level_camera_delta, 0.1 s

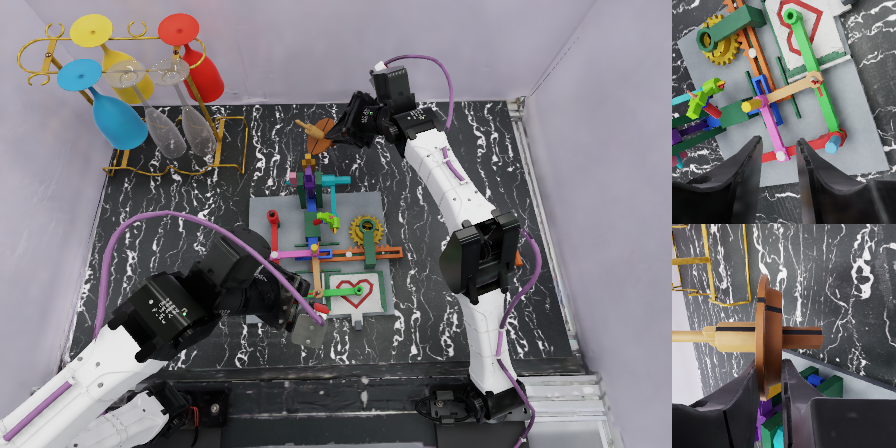R 4 682 486, -62 62 48, 69 72 -3, 15. L -62 616 129, 66 74 14, -29 42 -86, 26. Camera 839, 1 93 37, 100 -1 0

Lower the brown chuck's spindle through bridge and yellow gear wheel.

R501426477530477495485 L500500500500500500501
